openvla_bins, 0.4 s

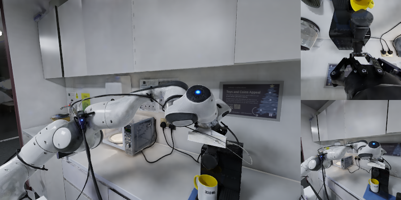R 298 163 679, 45 55 71, -83 -4 56, 49. Camera 574, -2 -99 -13

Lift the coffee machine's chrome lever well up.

128 128 128 128 128 128 23
